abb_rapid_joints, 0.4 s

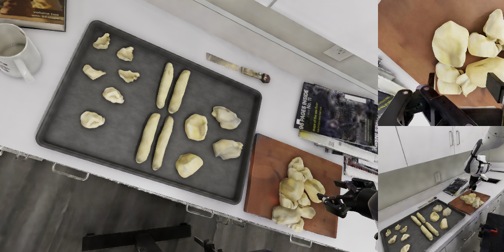R joints -64 19 11 -129 15 155 -96, 368 -448 119, 23 -2 -97, -46 88 -12, 71. Camera 449 200 724, 19 -32 -93, -7 -95 32
MoveAbsJ [-63.7,19.0,11.2,-128.9,15.2,155.4,-96.5], vmax, fine, tool0;
g_MoveTo 70.8;

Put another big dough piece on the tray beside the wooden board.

MoveAbsJ [-65.3,20.8,10.5,-125.8,14.9,152.9,-99.4], vmax, fine, tool0;
g_MoveTo 70.3;
